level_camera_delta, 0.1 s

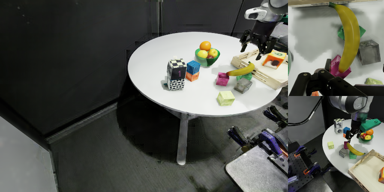R 497 399 632, 0 100 -2, 31 -2 -95, 88. Camera 564, -6 71 70, 100 8 0

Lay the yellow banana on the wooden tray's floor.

R512500502501490500501
